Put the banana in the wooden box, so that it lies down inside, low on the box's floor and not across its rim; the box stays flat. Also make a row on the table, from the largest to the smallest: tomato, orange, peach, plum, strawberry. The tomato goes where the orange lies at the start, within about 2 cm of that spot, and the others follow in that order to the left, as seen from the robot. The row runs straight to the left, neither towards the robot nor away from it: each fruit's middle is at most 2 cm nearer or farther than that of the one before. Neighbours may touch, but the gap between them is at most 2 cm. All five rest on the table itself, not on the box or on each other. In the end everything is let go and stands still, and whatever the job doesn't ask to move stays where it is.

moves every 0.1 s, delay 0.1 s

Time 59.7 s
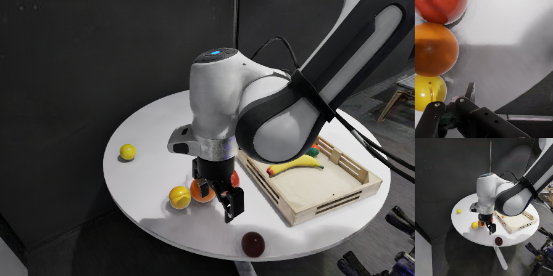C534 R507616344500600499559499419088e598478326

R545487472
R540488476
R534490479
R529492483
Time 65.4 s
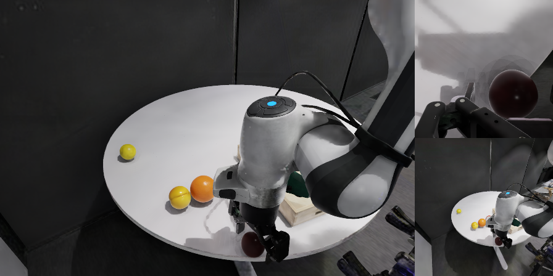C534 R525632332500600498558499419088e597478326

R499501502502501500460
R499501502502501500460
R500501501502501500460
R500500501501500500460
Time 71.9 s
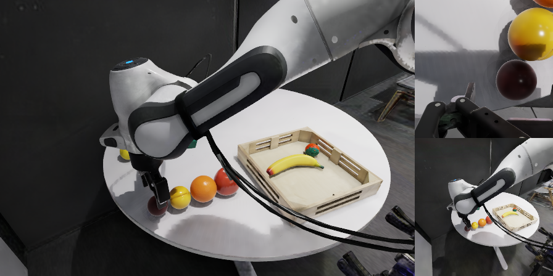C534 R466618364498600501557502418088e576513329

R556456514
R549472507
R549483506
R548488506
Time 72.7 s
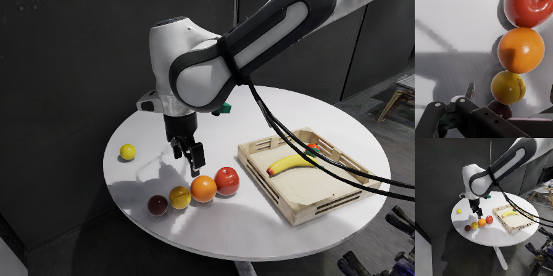C534 R490609375502600499555498416088e589494334

R551493512
R551493512
R550493511501500503500
R550493511501500503500
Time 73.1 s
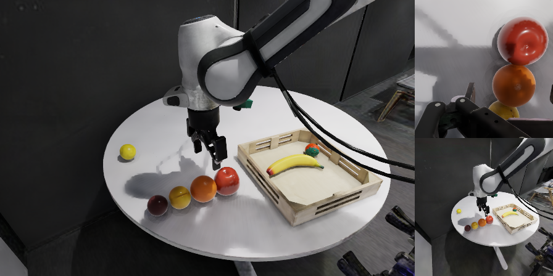C534 R503609381502600499554497416088e597488337

R550493511501500503500
R549493511
R549493511
R548493511
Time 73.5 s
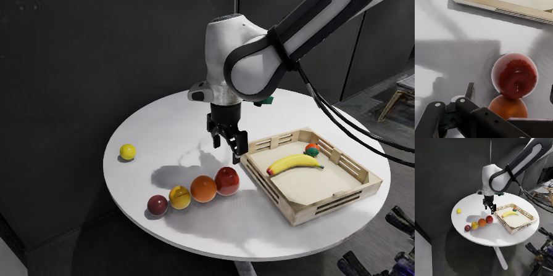C534 R516610387502600498553497415088e604483338

R548493511
R547493511502500502500
R547493511502500502500
R547494511502500502500
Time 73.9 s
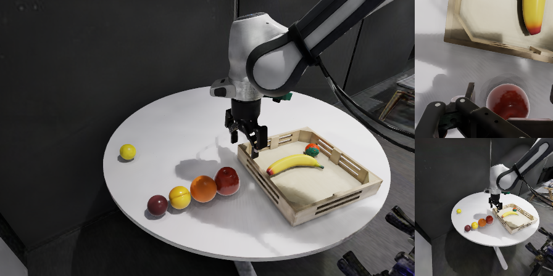C534 R529610393502600498553497415088e610480339

R547494512502499502500
R547494513502499502500
R547494513503499502500
R546494513503500502500
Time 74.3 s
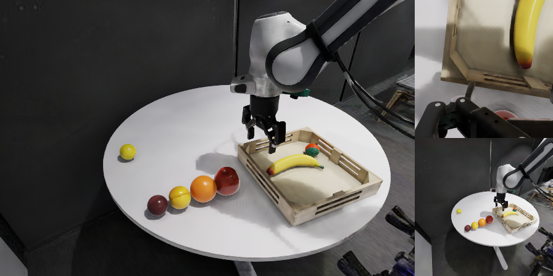C534 R542611399502600497552497415088e615477339

R546494512503500502500
R545493512502499502500
R545493512502499502500
R545494513502499502500
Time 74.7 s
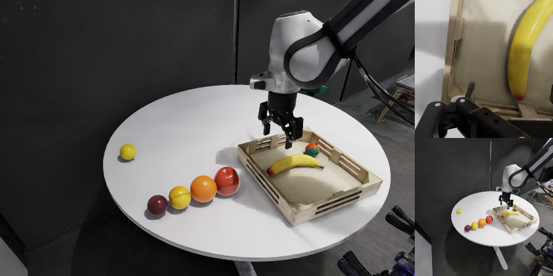C534 R555611405502600497551497414088e621475340

R544494513503499502500
R544495513503500502500
R543495513503500502500
R543494512503499502500
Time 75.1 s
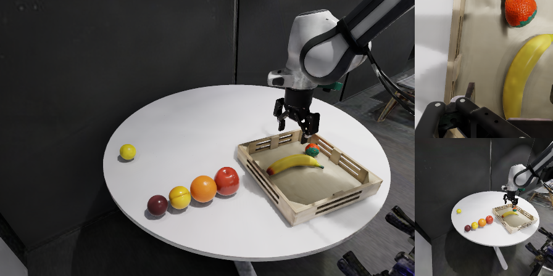C534 R568612411502600498550497414088e626474341

R530493506503499502500
R528494505502499502500
R524494504502499502500
R524494504503499502500
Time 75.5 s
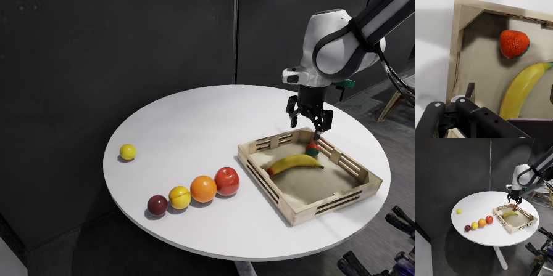C534 R577613415501600497550497413088e630474341

R518494501503499502500
R516496500503499501500
R513497498503499501500
R512498499503499501500
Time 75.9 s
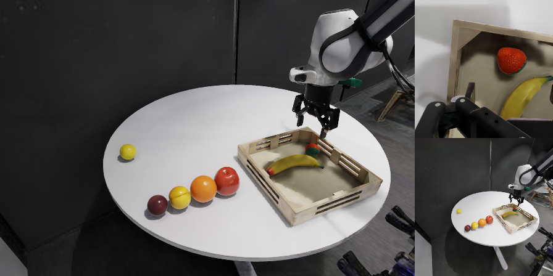C534 R582613418501600498549497413088e631474342

R512498499503498502500
R511499499502498502500
R509501498502498502500
R506503498502499502500
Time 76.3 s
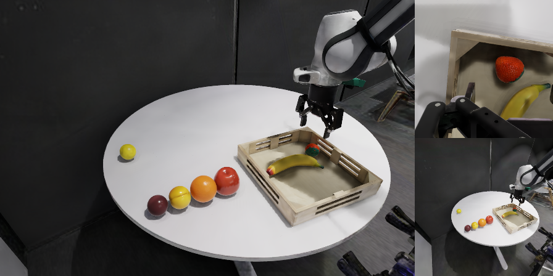C534 R586614419501600498550497413088e632474342

R504505497502499502500
R501504497503499502500
R500503497503499502500
R500502497503499502500
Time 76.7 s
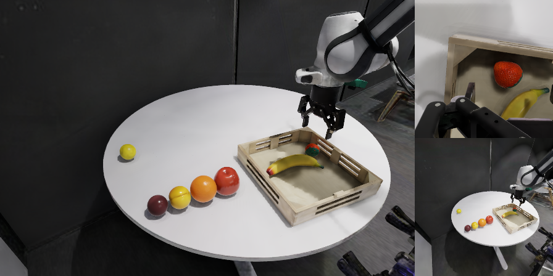C534 R587615419501600498549497413088e633474342

R500500497502498501500
R499500497502498501500
R499500497502498501500
R500500497
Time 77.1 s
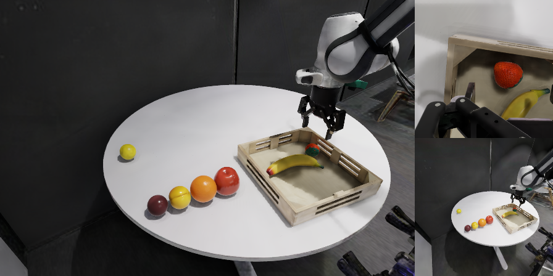C534 R587615419501600498550498413088e633474342

R500499497
R501498498
R502496499
R502496500
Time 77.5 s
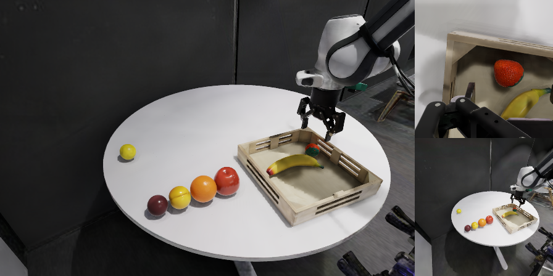C534 R586616418500600499550499414088e633474342

R502496500
R502497499
R501498499
hold
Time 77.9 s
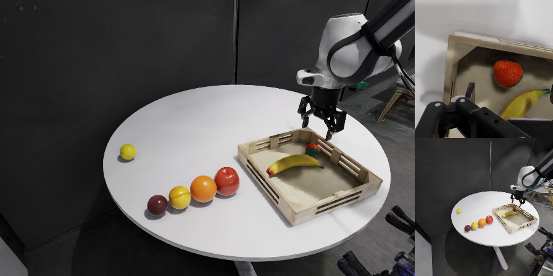C534 R587615418500600500551500414088e633474342

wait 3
R500508500
R500515500
R500525500
R499532502
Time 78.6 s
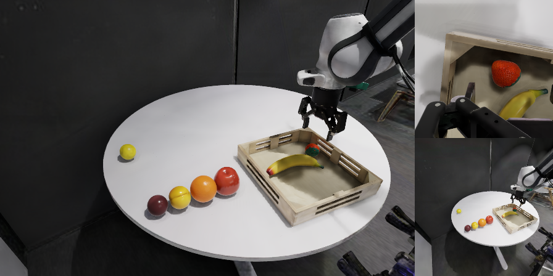C534 R587616417501600499552499415088e633474342

R498533503
R497532504
R496529506
R495525507
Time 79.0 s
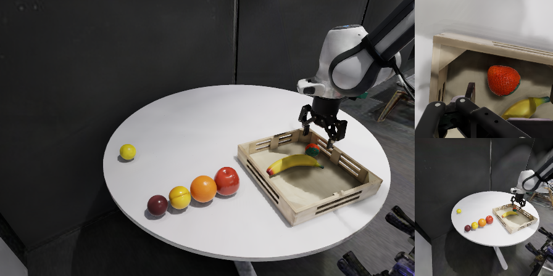C534 R588623416500600499552499415088e633477345

R495521508
R495518509
R495518510
R495518510
